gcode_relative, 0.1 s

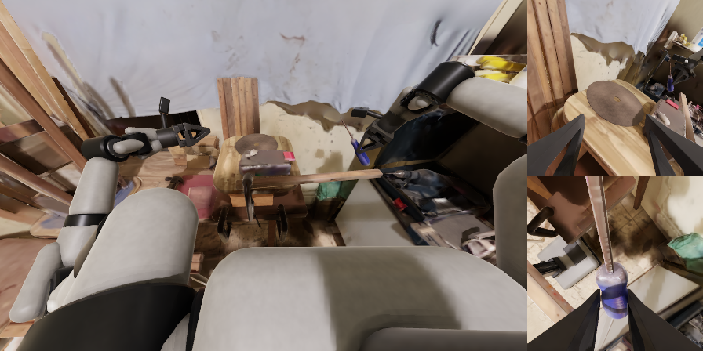R 498 -288 282, 12 31 -94, 79 -60 -10, 28. L 530 261 337, 55 -83 -9, -75 -54 39, 64. Base. Camera 62 60 585, 71 0 -71, -1 -100 0

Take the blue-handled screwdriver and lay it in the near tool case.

T1 G91 G1 X-2.7 Y-10.8 Z-7.0 A-1.7 B0.5 C0.6 S0.0
T2 G91 G1 X0.1 Y8.6 Z-6.1 A1.0 B0.5 C1.5 S65.2
